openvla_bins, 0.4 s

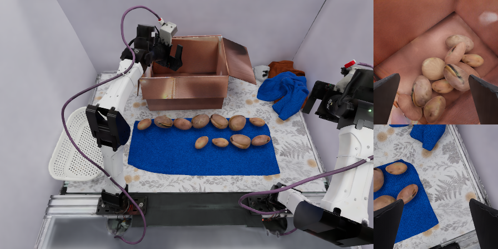R 445 -46 650, 30 -25 92, 92 32 -21, 84. L -63 -287 850, 53 -37 76, 80 51 -32, 92. Camera 852, -2 -51 -86

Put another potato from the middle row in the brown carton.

128 128 128 128 128 128 232 128 128 129 127 128 128 255
